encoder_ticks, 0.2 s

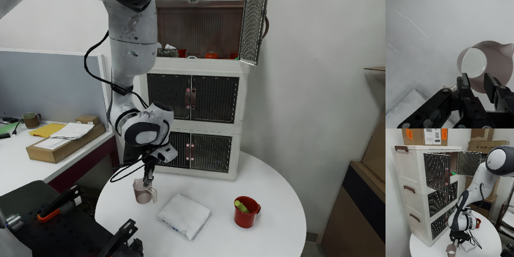R joints -7 49 14 -127 20 171 27, 465 103 114, -9 23 -97, 70 70 11, 26. Camera 24 -371 624, 79 47 -40, 51 -86 2
1966,2608,2210,600,2280,3993,2353,26

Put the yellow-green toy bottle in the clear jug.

1953,2477,2186,514,2272,3953,2346,33
